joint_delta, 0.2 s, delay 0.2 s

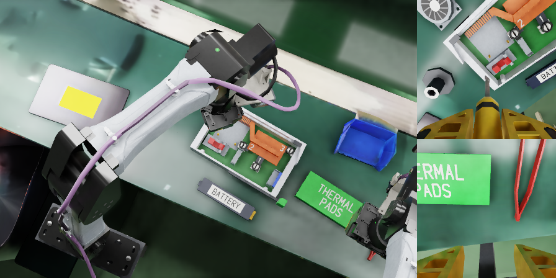R joints -8 80 56 -66 0 0, 220 -262 102, 0 0 -100, -14 -99 0, 36. L joints -25 106 96 -80 1 23, 312 84 159, 0 -1 -100, -74 -67 1, 19. Camera 57 -7 1064, 22 9 -97, 39 -92 0

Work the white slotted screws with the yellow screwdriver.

R500500500500500500499 L374542549497497402486
